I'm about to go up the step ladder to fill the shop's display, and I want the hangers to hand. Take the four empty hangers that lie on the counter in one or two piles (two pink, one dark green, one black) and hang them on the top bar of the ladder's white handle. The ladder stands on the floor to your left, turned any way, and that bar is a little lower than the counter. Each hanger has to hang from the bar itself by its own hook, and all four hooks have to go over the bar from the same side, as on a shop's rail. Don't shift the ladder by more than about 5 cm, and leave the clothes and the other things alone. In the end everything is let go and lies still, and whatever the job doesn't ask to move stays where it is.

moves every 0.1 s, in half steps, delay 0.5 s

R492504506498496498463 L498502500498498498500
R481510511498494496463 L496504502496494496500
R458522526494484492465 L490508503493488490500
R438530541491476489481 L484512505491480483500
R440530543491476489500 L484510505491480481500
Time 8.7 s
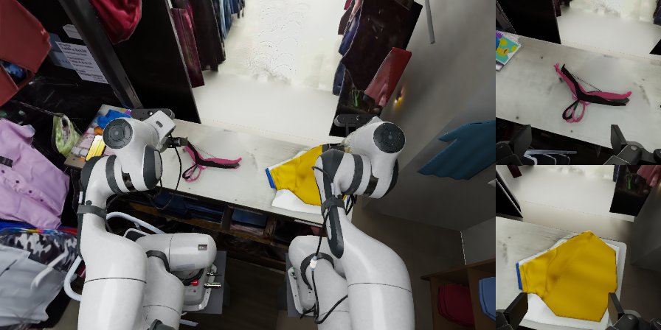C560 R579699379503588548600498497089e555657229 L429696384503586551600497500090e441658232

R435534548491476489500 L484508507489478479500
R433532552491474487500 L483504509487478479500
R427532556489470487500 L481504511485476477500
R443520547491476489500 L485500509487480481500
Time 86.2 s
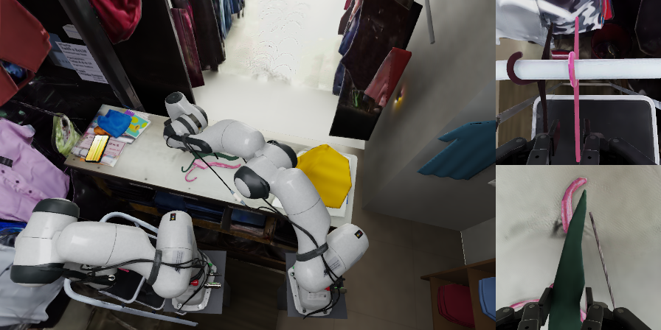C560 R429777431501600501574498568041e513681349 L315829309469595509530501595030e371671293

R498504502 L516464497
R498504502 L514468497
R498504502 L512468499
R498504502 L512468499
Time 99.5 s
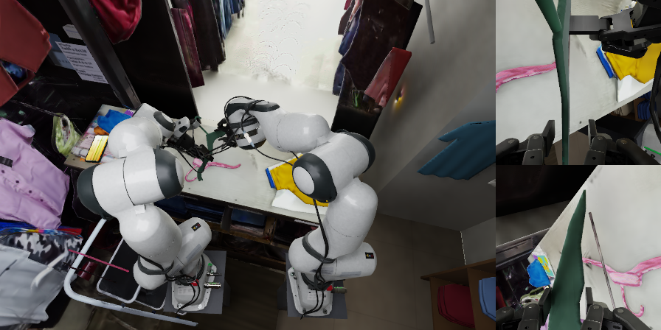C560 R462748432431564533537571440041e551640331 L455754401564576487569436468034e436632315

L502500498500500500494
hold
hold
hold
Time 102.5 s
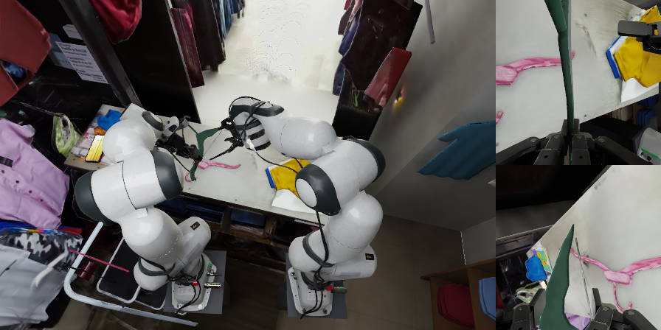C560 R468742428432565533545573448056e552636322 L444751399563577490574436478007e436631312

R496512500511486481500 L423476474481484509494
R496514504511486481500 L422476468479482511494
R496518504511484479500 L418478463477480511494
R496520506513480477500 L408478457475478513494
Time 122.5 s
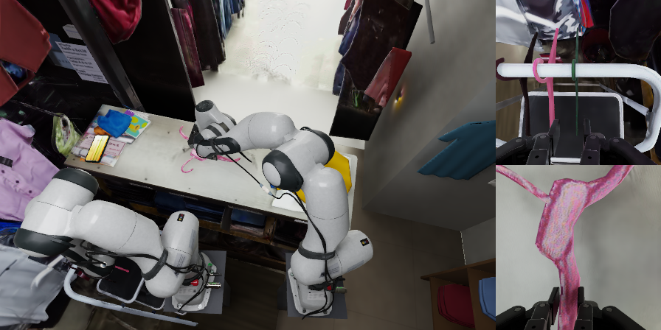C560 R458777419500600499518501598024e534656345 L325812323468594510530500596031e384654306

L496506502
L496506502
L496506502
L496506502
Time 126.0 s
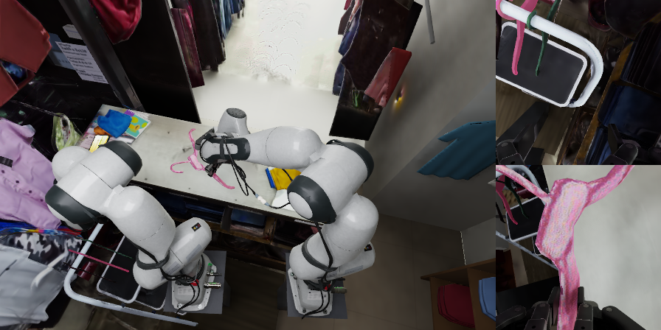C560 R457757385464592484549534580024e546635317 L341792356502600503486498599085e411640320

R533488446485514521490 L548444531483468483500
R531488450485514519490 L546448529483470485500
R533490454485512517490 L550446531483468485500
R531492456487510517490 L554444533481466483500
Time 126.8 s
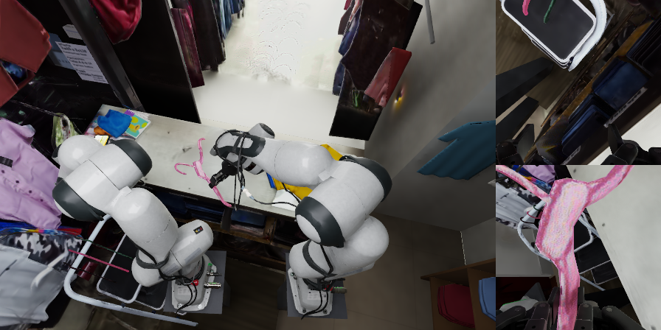C560 R460753369438575476549560563024e550631304 L357779373522597497459512590085e417638320

R521496487 L558448529481466487500
R519496491 L563448528479464487500
R518496493 L559450523479466487500
R516496493 L563450522479466489500
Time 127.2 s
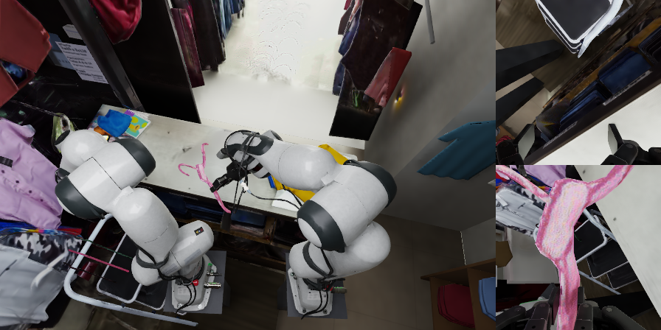C560 R462753364430567474546569557024e551631302 L366773380531595494448523582085e418637321

R516496495 L565450522477466489500
R510498495 L561452517476468491500
R506498496 L565450518474466491500
L567450516474466491500
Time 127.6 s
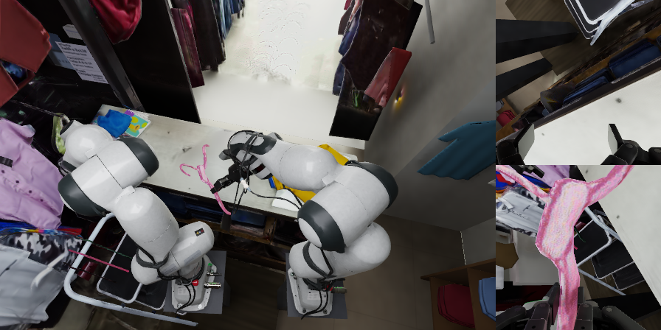C560 R462752363429565474544571555024e551630301 L376767387540591492438533571085e420637322

R496502498 L563454512474468491500
R496502500 L566454510474468493500
R496502502 L570454510472466492500
R498502504 L566456508472468492500
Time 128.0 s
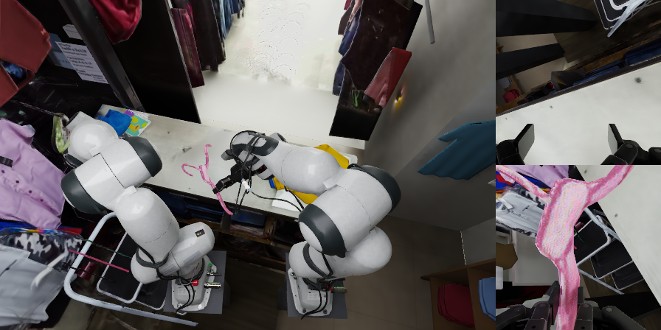C560 R464752363429565474545571555024e551630299 L387761393547588490431543558085e422637323

R498502504 L568454504472468494500
R498502504 L570454502470466494500
R496502502 L566458500472468496500
R496502502 L570458496470468496500
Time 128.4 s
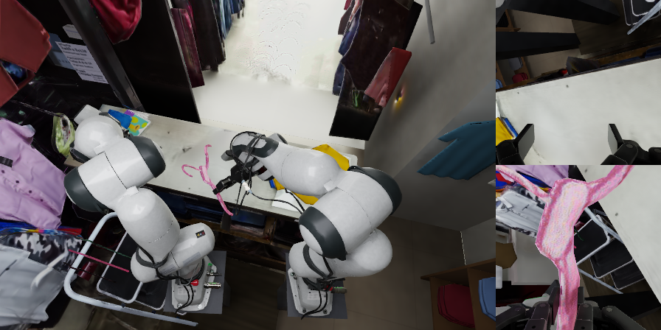C560 R465752362429566475545570555024e551630298 L399756398553584488427553543085e424637323

R496502502 L574460494468468496500
R498502502 L569462490470470496500
R498502502 L573464486470470498500
R498502502 L577466482468468498500
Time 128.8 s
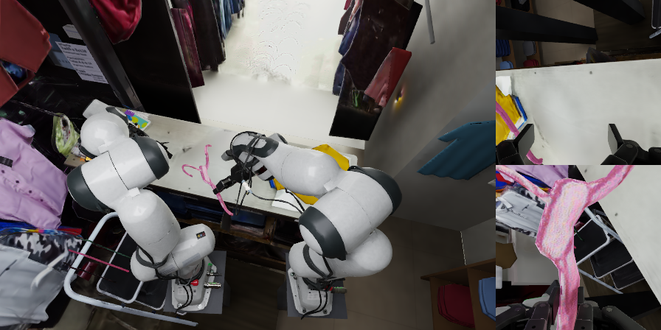C560 R465752362429566475545570555024e551630298 L411751401559580487424560526085e426636323

R498502502 L571470478470470500500
R498502502 L576476472470472500500
R498502502 L580482470470472500500
R498502502 L556488471476478501500
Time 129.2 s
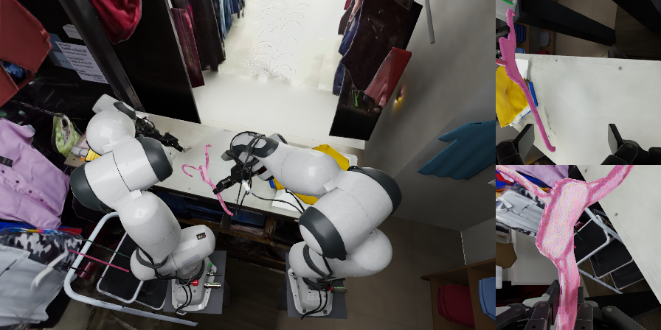C560 R465752362429566475545570555024e551630298 L423746405563576485424565508085e428635322

R498502502 L550504469482482503500
R498502502 L544516468486484503500
R498502502 L542530470490486505500
R498502504 L540538470492488506500
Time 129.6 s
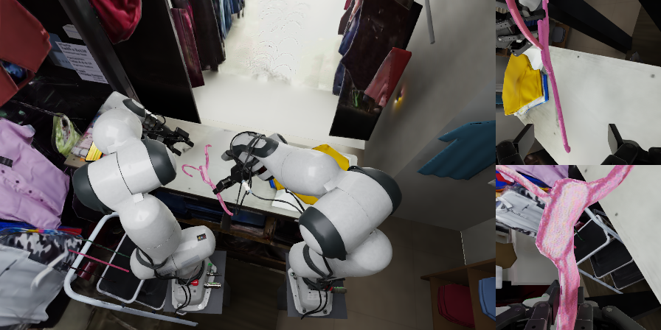C560 R465752362429566475545570555024e551630298 L435743406567572484426566490085e431634321

R498502504 L526530473494490506500
L518526473494492506500
L511520477494492506500
L511520479496492506500
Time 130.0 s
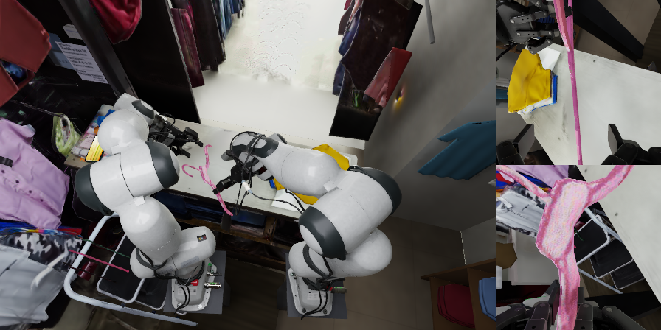C560 R465752362429566474545570555024e551630298 L445744404569570483428567481085e433634320

L507514480496492506500
L505514480496494506500
L503514482496494506500
L503514482496494506500
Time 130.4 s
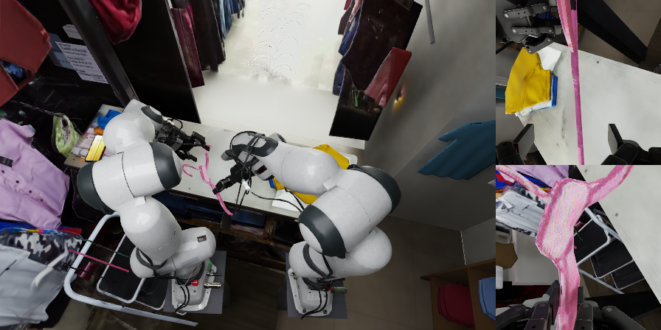C560 R464752362429565474545571555024e551630299 L451749402570569482428567479085e434634320

L505516482496494506500
L505514482498494506500
L503514484498494506500
L499510484498494506500
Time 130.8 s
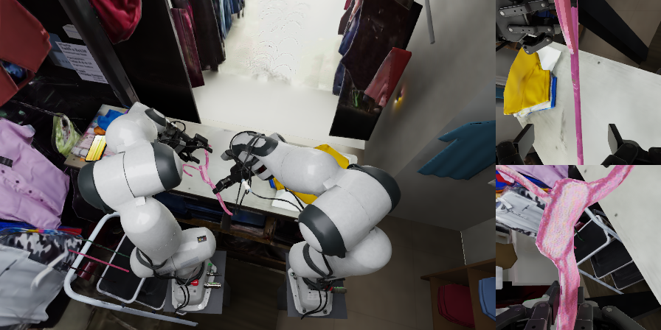C560 R464752362429565474545571555024e551630299 L453751401570569483429567478085e434634320

L495506486498496506500
L493502486498496506500
L491502485498496506500
L491502485498496506500
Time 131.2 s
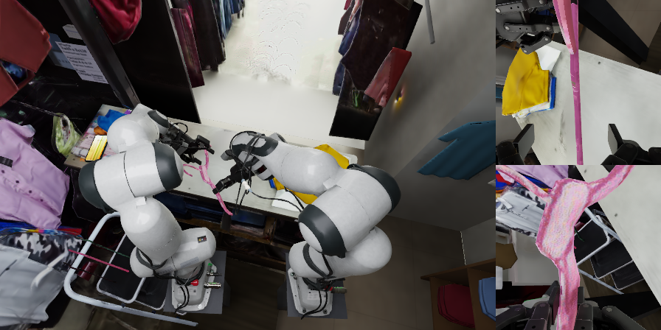C560 R464752362429565474545571555024e551630299 L455753401570570483428566478085e435634320

L491502485498496506500
L493500486496496506500
L493498488496496504500
L493496490
L492498494
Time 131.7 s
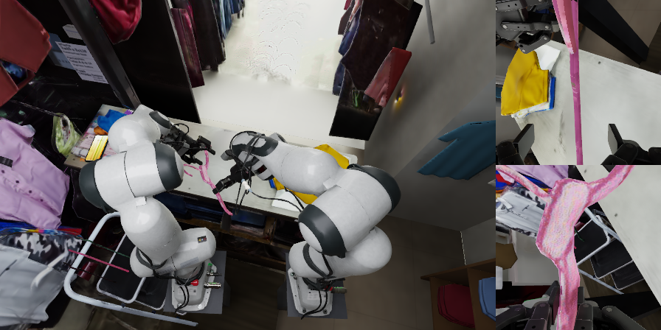C560 R464752362429565474545571555024e551630299 L456753401570570483428566478085e435634320

L492500496
L492502498
L494504498
L496504500
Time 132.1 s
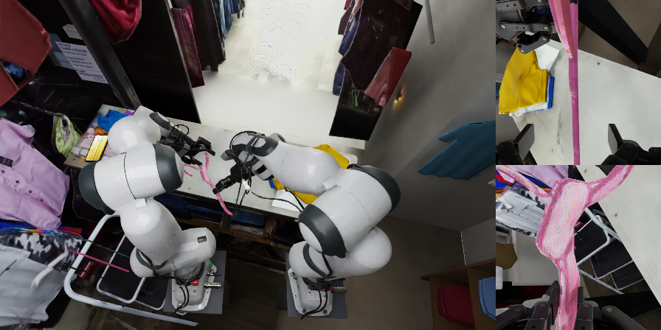C560 R464752362429565474545571555024e551630299 L456754400569570484428565476085e435633319

hold
hold
hold
hold
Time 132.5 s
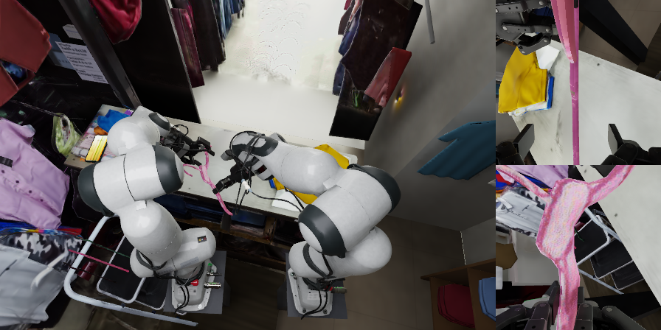C560 R464752362429565474545571555024e551630299 L455753399569571484428565475085e435633318

hold
L500500502
L500500502
L500500502500500500460
L500500502500500500460
L500500502500500500460
L500500502500500500460
L500500502500500500460
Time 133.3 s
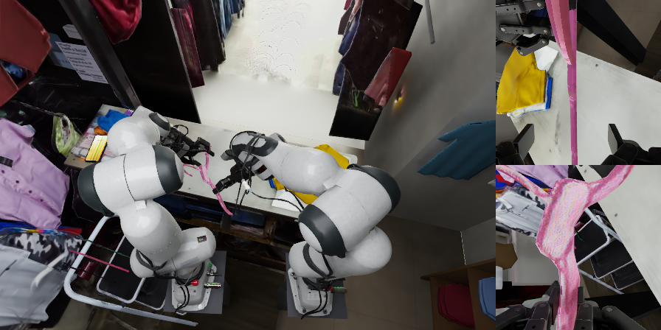C560 R464752362429565474545571555024e551630299 L455753399568571483427564475085e435633318

L500500502500500500460
L500500502500500500474
L500500502500500500490
L500500502500500500493
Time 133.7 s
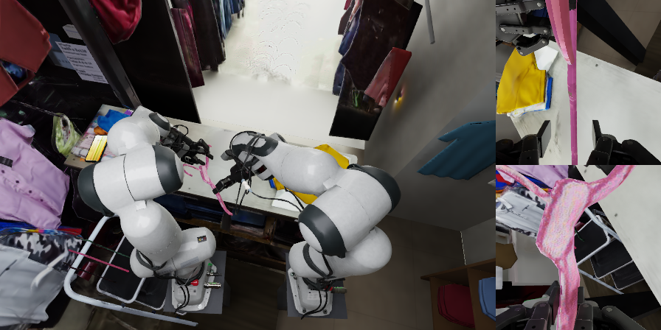C560 R464752362429565474545571555024e551630299 L455753399568571483427564475051e435633318

L500500502500500500493
L500500502500500500493
hold
hold
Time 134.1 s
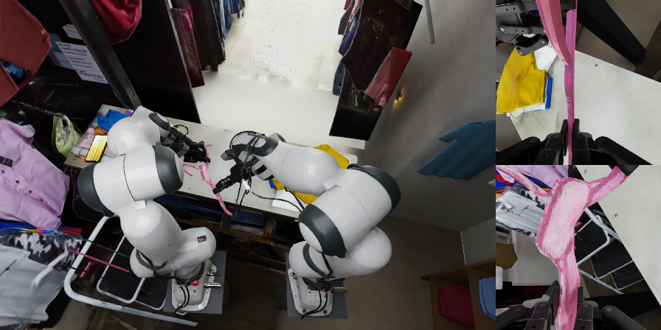C560 R464752362429565474545571555024e551630299 L455754399568571483427564475008e435633318

hold
hold
R500500500500500500515
R500500500500500500515
R500500500500500500515
R500500500500500500508
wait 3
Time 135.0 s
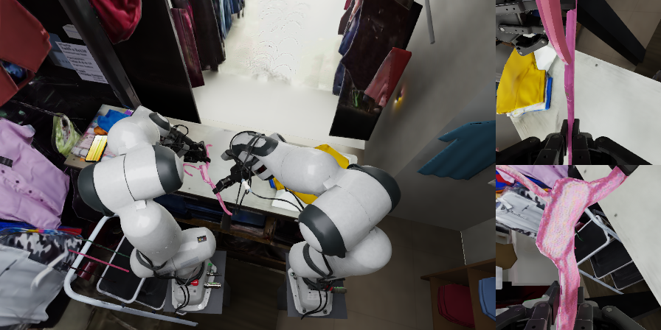C560 R464752363429565475545570555027e551630299 L455754399568571483427564475008e435633318

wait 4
R506496502
R512490505
R526474509 L490498495504502500493
R539458512 L482496495506506498493
R551436515 L458492494514514499493
R559422515 L436488492520522497493
R549434511 L442486495520520497493
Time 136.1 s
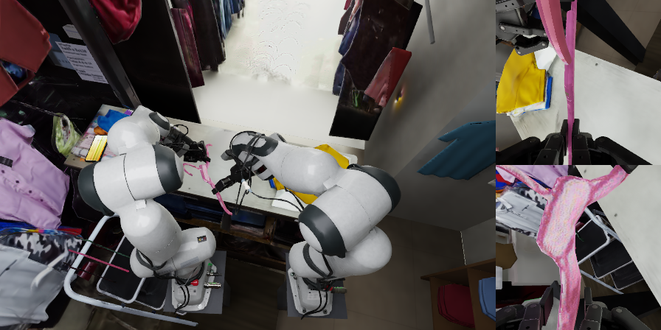C560 R464752363429566475545570555039e551630299 L455754399568571483427564475008e435633318

R546430509 L432482492522524497493
R544428506 L424480490526528497493
R540434506 L430480490524528495493
R537430510 L423480488526530495493
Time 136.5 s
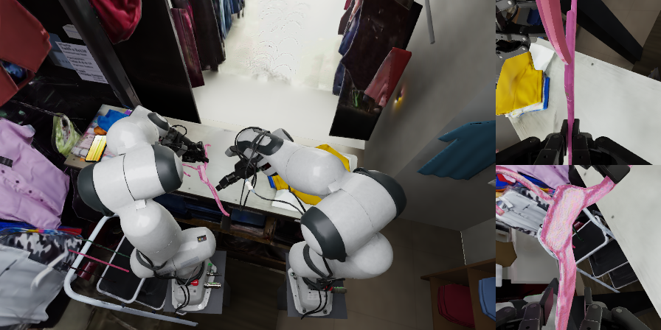C560 R470747365429566474544570556039e553630295 L452754399567572483426564479008e435633318

R537428512 L419480483528532496493
R530438510 L429484484524530495493
R524450507 L425484482526530495493
R518462505 L421486478528534496493
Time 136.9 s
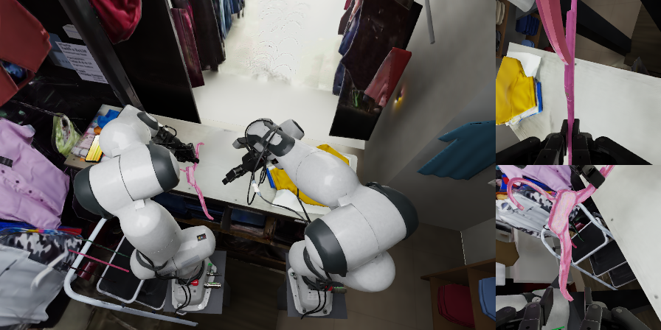C560 R476739367429566475544570557039e554629288 L442753398565574484424565492008e433633317

R514474503 L431488480524530497493
R508482502 L429488476524532497493
R506488502 L425488472526534495493
R504492502 L435488474524532495493
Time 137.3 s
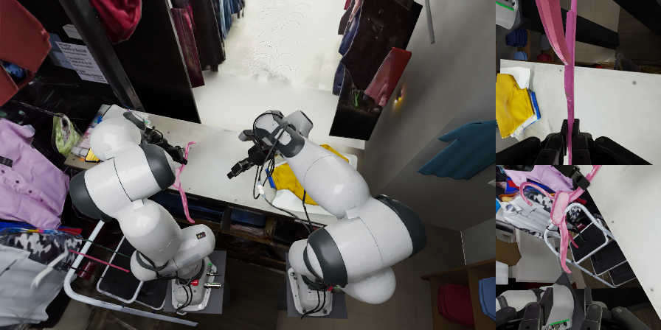C560 R482728369429566475544570557039e555630282 L429751395563576484425565513008e431633316

R504492502 L432490470524532495493
R504492502 L428492466526536495493
R504492502 L438492470522532497493
R502496502 L436492466524534495493
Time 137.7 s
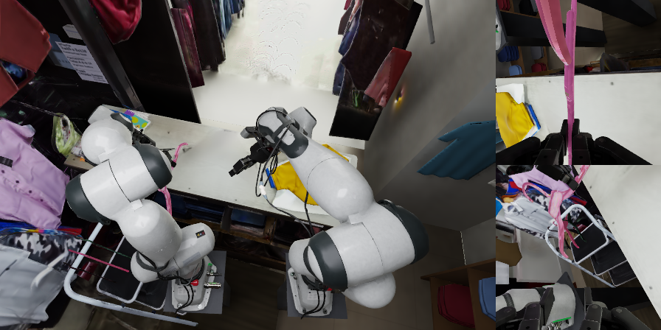C560 R483725369429566475544569557039e556630280 L417750391561578485428562532008e429633315

L432494460526536495493
L442494465522532495493
R496502500 L438496458522532495493
R496502500 L436496454524536497493
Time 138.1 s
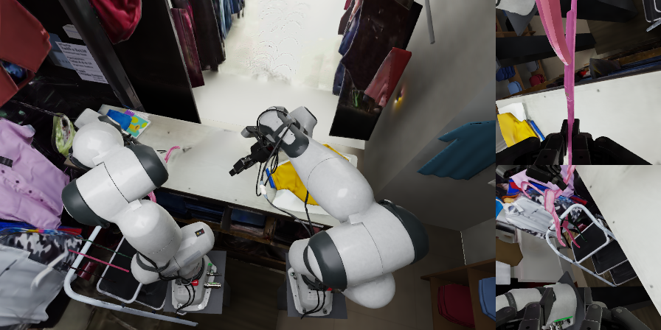C560 R484724369429565475545570556039e556630280 L406749386559580485435557549008e427633314

L446496461522532497493
L444496455522534497493
L443496449524538497493
L452496457522534497493
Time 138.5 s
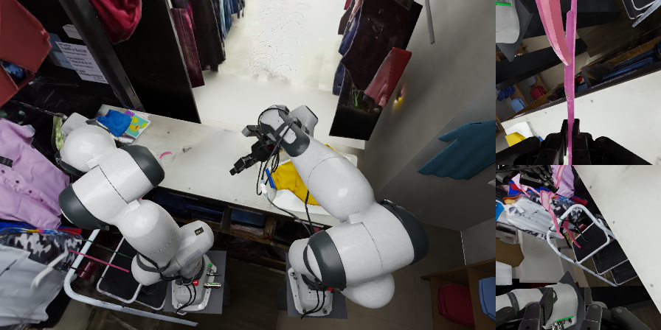C560 R484724370428565475545571555039e556630280 L396749380556581485444551565008e426633313

L451496451524534495493
L447496445524538497493
L457496451522532497493
L455498445522534497493
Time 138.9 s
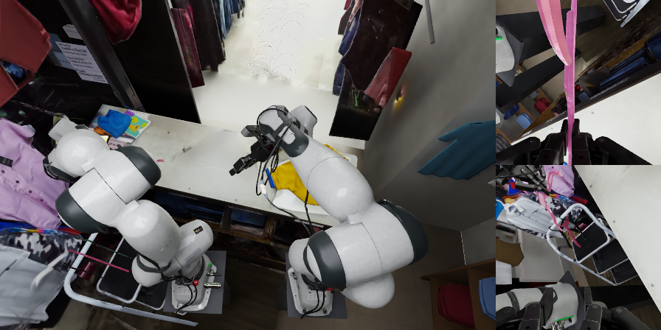C560 R484724369429565474545570555039e555630280 L386750373554583485455544578008e424633312

L455500439524538497493
L463500448522534499493
L463502442524534499493
L464506436526538499493
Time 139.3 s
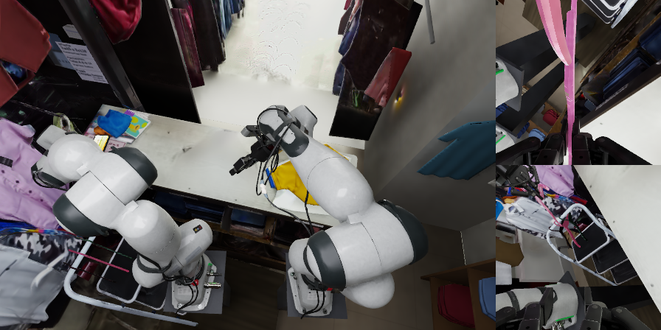C560 R484724369429565474545570555039e555630280 L378751365552584485469535588008e423633310

L471506444524534499493
L471510438524534501493
L472512432526538501493
L481510443524534501493
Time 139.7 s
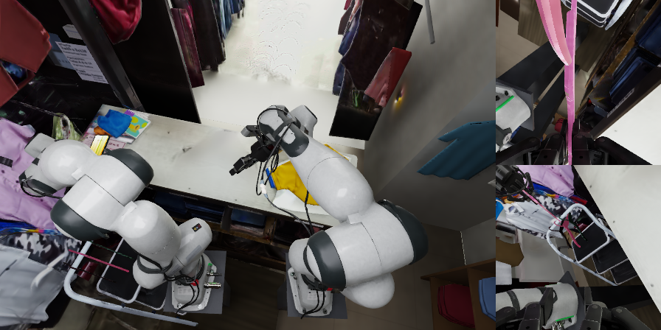C560 R484724369429565474545570555039e555630280 L371751356550585484484527595008e422633309

L481516439524534501493
L482524435526536503493
L489518451522530503493
L494536458518524503493
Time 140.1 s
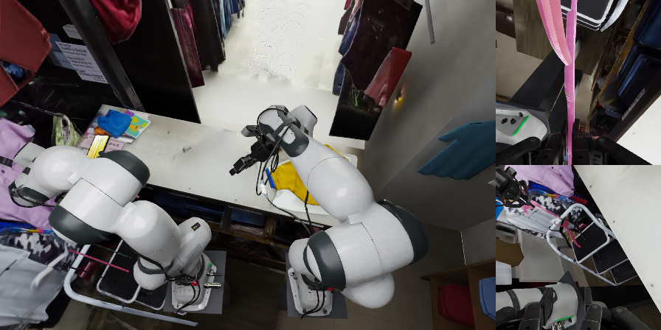C560 R484724369429565474545570555039e555630280 L364753347549586484500518598008e421633307

L496554466518522503493
L497552476514520503493
L499568482510514501493
L497582488508512500493
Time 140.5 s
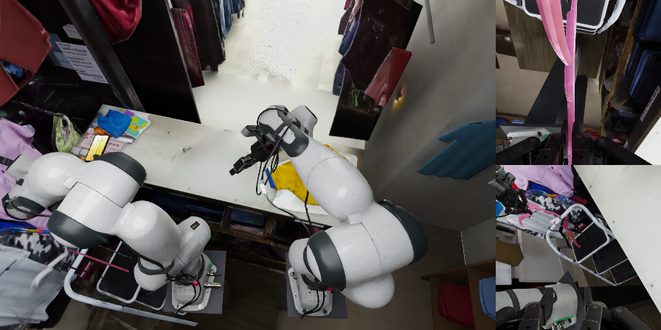C560 R484724370429565475545570555039e555630280 L359756337547587484516509598008e420633306

L494594494506510500493
L496604498506508498493
L498606504506504498493
L497606510508502498493e448538563
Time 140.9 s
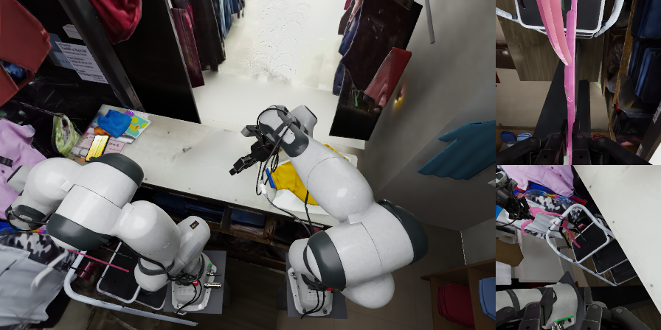C560 R484724370429566475545570555039e555630280 L358762332544589486525503597008e419633306

L499582514508500498493e463530552
L499580514508500500493
L495582516508502504493
L491590518510502507493
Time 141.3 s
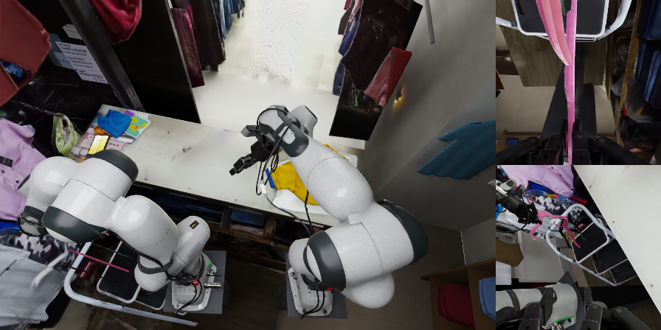C560 R484724370429566475545570555039e555630280 L356775330543589484529504596008e414636310

L495568514510502505493
L497574514510500509493
L495580516511500515493
L493586518513500517493
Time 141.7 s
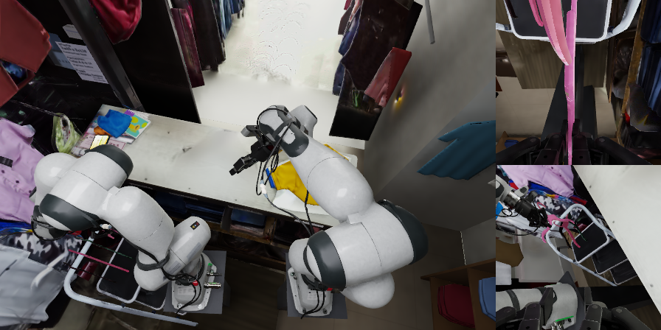C560 R484724370429566475545570555039e555630280 L356788329543589484529503596008e407641317

L497594514513502521493
L495598510513502523493
L496592506513500523493
L494590504513500525493
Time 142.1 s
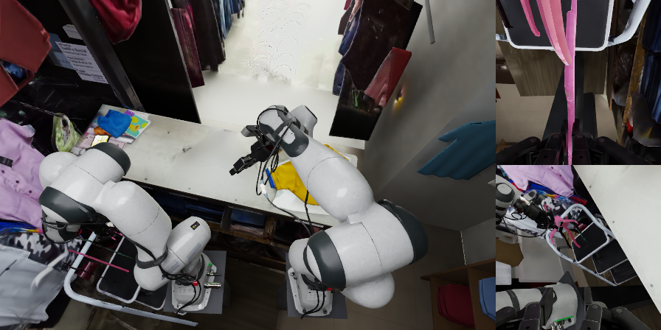C560 R484724370429565475545570555039e555630280 L355798329541590485529503596008e402645322

L490590503512500529493
L490576501513500527493
L488572499512500529493
L486564497510500529493
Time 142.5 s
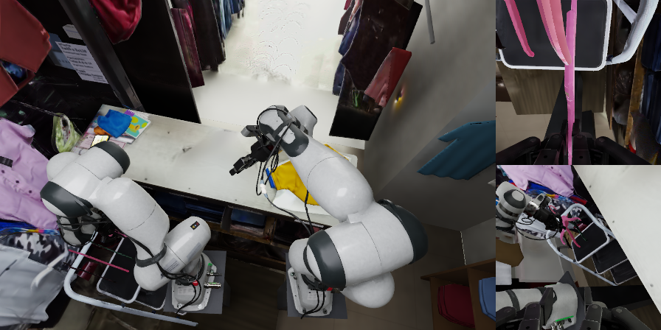C560 R484724370429565475545570555039e555630280 L352811332531595489529502596008e398650327

L484556493510500529493
L491540489507500520493
L493532488505500518493
L491524489505500518493
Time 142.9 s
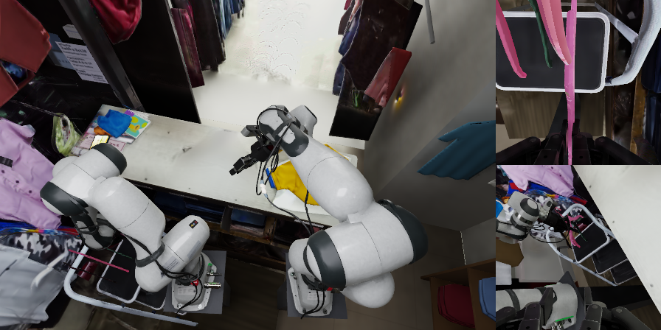C560 R484724370429565475545570555039e555630280 L350825334517598494529501596008e392658330

L490520491505500518493
L494518492503502516493
L497516488501502514493
L499512486501502512493
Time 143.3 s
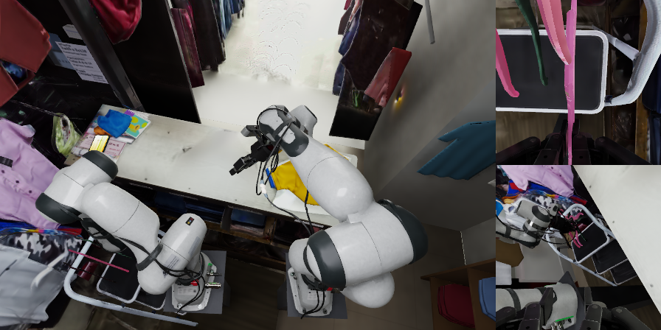C560 R484724370429565475545570555039e555630280 L348835335504600499529500596008e383666328

L499512488501502512493
L497512490501502512493
L499512488499504510493
L501508488500504506493
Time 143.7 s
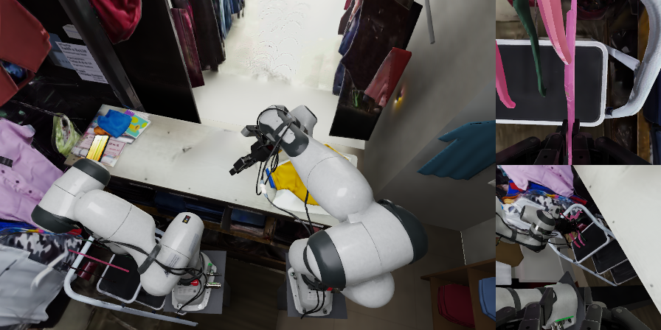C560 R484724370429565475545570555039e555630280 L346840336495600503528499596008e377671323

L501504490500504504493
L496498492
L496496492500504504493
L496496492498504504493
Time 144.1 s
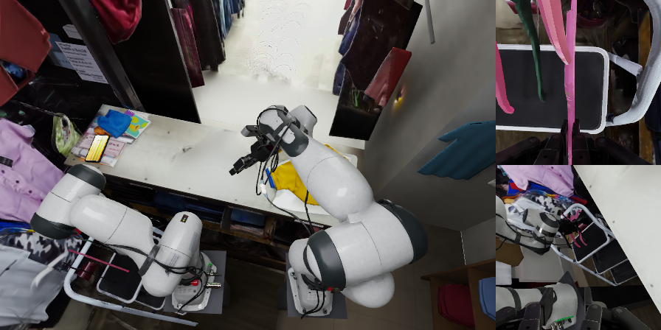C560 R484724370429565474545570555039e555630280 L345842336489599504527499596008e374675321

L498496492498506504493
L502498492
L504498492
L506498492
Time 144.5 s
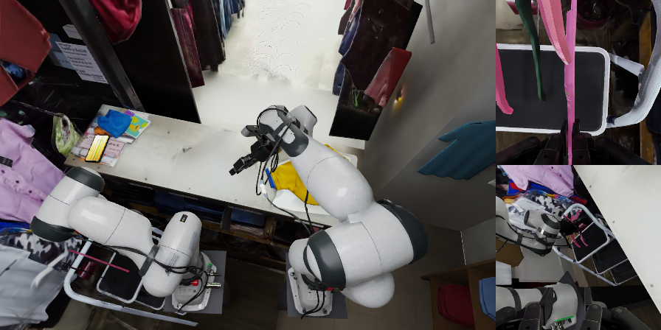C560 R484724370429565474545570555039e555630280 L345843336489599505527499596008e372677320

L506498494
L506496496
L504496498
L502496500
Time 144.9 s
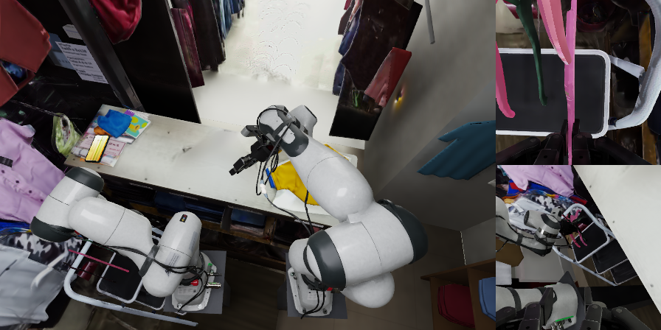C560 R484724370429565474545570555039e555630280 L344843335487599504529500596008e372677319

hold
hold
hold
hold
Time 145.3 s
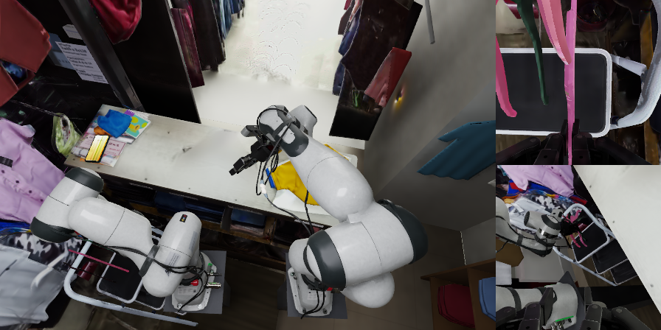C560 R484724370429565474545570555039e555630280 L345843334487599504529500596008e372677319

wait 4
L496498502
L494500502
L484506505502498502493
L473512509
L459518512502498504493
L449524517504500506493
L445532519504500506493
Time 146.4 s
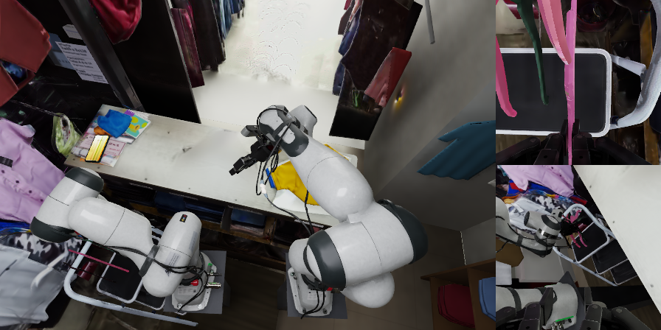C560 R484724370429565475545570555039e555630280 L344843335487599504529500596008e372677319

L443542517502500506493
L443548515502498506493
L443552513502500506493
L447554513502500508493
